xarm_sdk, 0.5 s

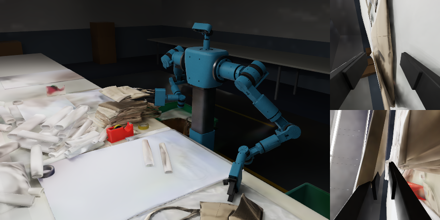R 200 -477 241, 88 -48 5, 0 -11 -99, 13. L 402 666 65, 79 46 -41, -36 -21 -91, 55. Camera 1339 1476 951, -53 -78 -34, -83 56 0
right.set_servo_cartesian([199.9, -476.7, 241.2, -87.1, -5.5, -118.7])
right.set_gripper_position(152)
left.set_servo_cartesian([401.9, 666.0, 65.2, -114.3, 0.1, -59.8])
left.set_gripper_position(646)

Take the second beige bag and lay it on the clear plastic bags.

right.set_servo_cartesian([199.7, -476.8, 268.2, -85.9, -7.6, -118.8])
right.set_gripper_position(0)
left.set_servo_cartesian([394.1, 660.3, 87.2, -114.0, 0.2, -59.4])
left.set_gripper_position(648)
